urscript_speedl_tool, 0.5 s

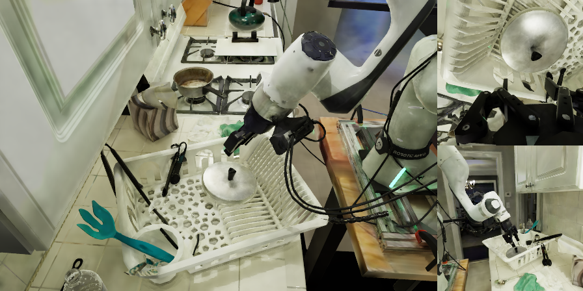R 48 537 568, -38 90 20, -68 -13 -73, 67. Camera 684, 0 68 73, 100 0 0

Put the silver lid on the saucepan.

speedl(in_tool([0.040, 0.021, 0.005, 0.00, -0.01, -0.02]), a=5)
rq_move(57)
